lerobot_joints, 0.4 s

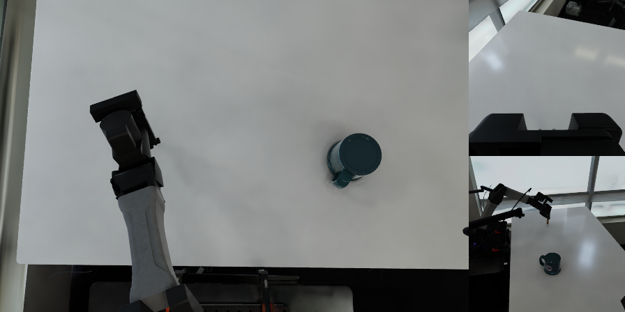R joints 18 126 95 -10 0 0, 543 181 76, 72 24 -65, 32 -95 1, 16. Camera 325 -28 915, 17 -1 -98, -3 -100 1
{"j1.pos": 18.5, "j2.pos": 125.6, "j3.pos": 94.9, "j4.pos": -9.9, "j5.pos": 0.0, "j6.pos": -0.3, "grip.pos": 21}

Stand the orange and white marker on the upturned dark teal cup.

{"j1.pos": 13.1, "j2.pos": 116.0, "j3.pos": 92.8, "j4.pos": -16.5, "j5.pos": 1.0, "j6.pos": 0.7, "grip.pos": 13}
